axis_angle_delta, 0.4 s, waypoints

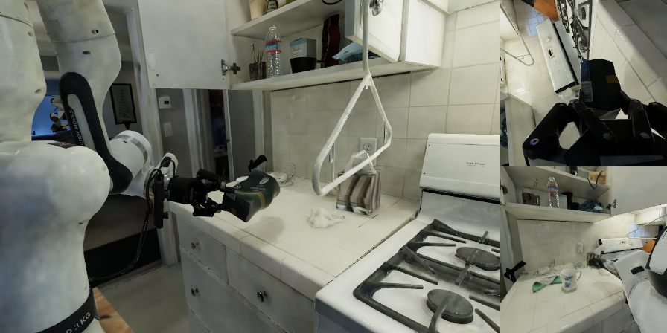R 406 28 126, 61 -75 -25, 4 35 -94, 56. Camera -32 -461 356, 71 67 -21, 67 -74 -6

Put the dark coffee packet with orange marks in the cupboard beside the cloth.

position: 7.0 -3.2 13.2; rotation: 1.00 0.04 -0.07 18.2; gripper: 1.6
